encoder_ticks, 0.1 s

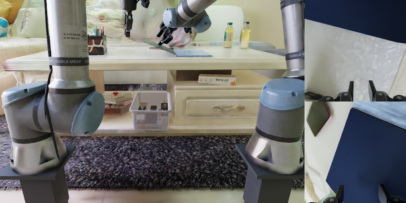R joints -56 -106 -99 -16 96 106, 672 -28 212, 56 51 -65, -70 -12 -70, 56. L joints -102 -97 -84 -78 99 64, 558 134 247, 23 11 -97, -94 -23 -25, 26. Camera -554 2 277, 94 1 -33, 1 -100 -1
1409,846,923,1861,3144,3259,56,886,950,1094,1160,3176,2778,26

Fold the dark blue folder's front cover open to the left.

1412,832,907,1892,3142,3261,55,887,956,1089,1157,3191,2788,26
